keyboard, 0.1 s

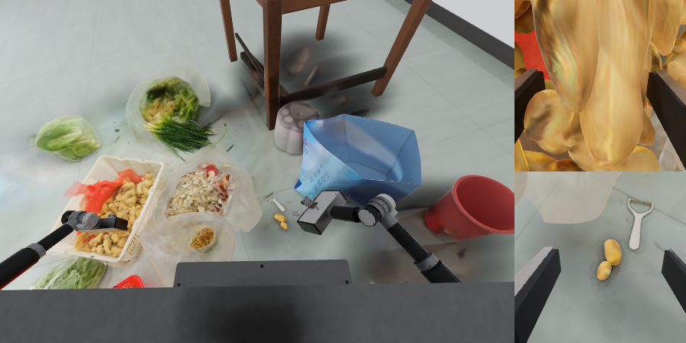R 137 783 323, -46 79 40, 66 0 75, 50. L -657 997 315, -1 99 17, 100 0 7, 49. Base. Camera 1066, -2 85 53, 100 3 0

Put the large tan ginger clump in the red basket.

R> x1 L> d1 r4 w1 x8
